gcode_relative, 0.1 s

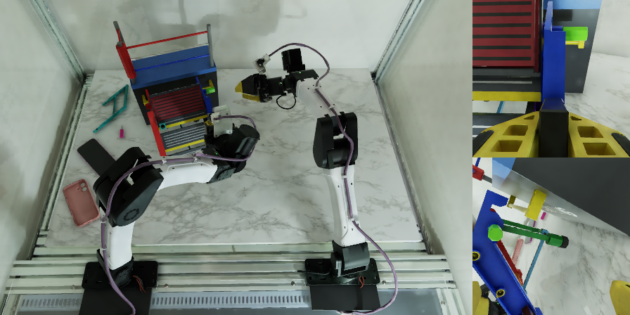R 535 -38 147, 4 96 -28, 49 -26 -83, 92. L 406 50 163, 91 34 -23, 34 -94 -4, 14. Camera -170 -5 946, 50 -1 -87, -1 -100 1

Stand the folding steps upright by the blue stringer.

T1 G91 G1 X0.0 Y0.0 Z0.0 A0.0 B0.0 C0.0 S92.6
T2 G91 G1 X0.0 Y0.0 Z0.0 A0.0 B0.0 C0.0 S0.0
